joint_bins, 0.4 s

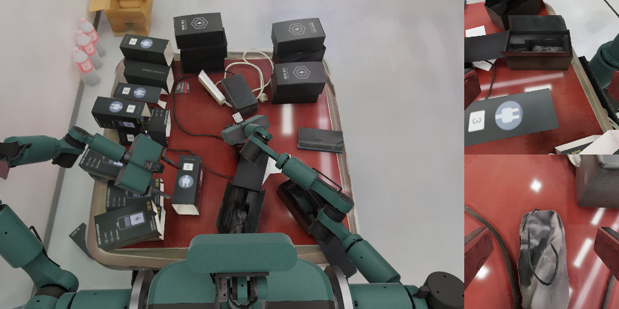R joints 160 -114 31 32 25 -53 -152, 645 -5 74, 57 30 -77, 46 -89 0, 68. L joints -60 67 90 -114 -32 -57 -40, 359 186 247, -20 -74 -64, -96 27 0, 86. Camera -38 11 1183, 46 0 -89, -2 -100 -1

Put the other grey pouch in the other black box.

124 126 127 115 130 142 120 201 128 128 128 128 128 128 128 254
